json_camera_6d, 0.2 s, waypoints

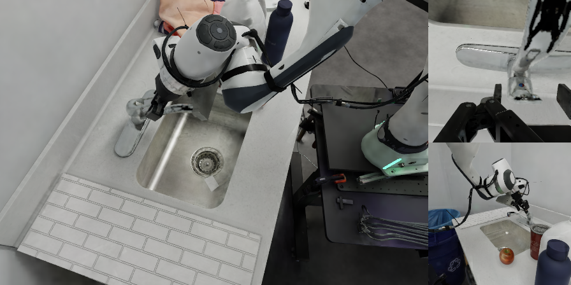R -164 -105 746, -50 24 83, -25 88 -40, 65. Camera 747, 0 -45 -89
{"arm": {"position": [-0.164, -0.105, 0.746], "rotation": [0.828, 0.411, 0.381, -0.252, 0.881, -0.401], "gripper": 0.065}}

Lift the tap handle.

{"arm": {"position": [-0.161, -0.110, 0.744], "rotation": [0.827, 0.411, 0.384, -0.252, 0.881, -0.401], "gripper": 0.025}}
